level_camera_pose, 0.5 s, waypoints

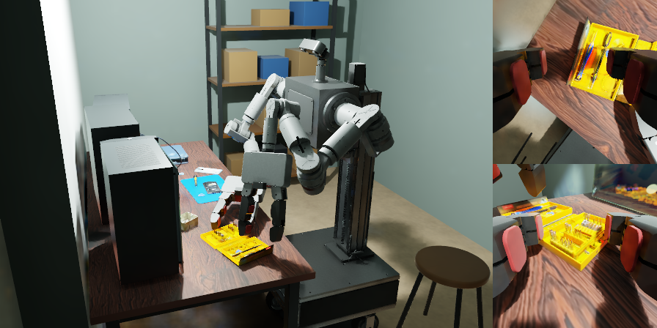R -61 814 1537, -23 26 -94, -97 1 24, 106. L 48 763 1373, -10 92 -37, -79 15 59, 106. Camera 852, 0 34 94, 100 0 0
R485703634477526406403501524106 L512691593490592463421515559106

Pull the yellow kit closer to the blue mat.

R481704638487526404401501514106 L512691593490592463421515560106
